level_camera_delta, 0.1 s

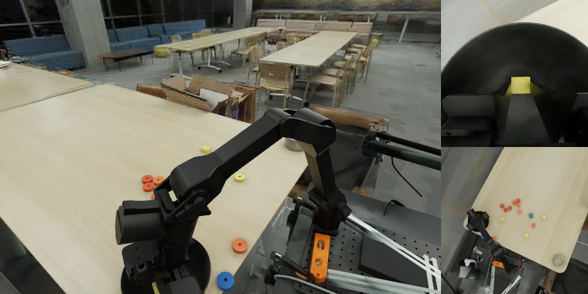R -118 489 268, -29 94 -15, -48 0 88, 28. Camera 515, 0 52 85, 100 0 0

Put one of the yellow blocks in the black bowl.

R501493501499500500522
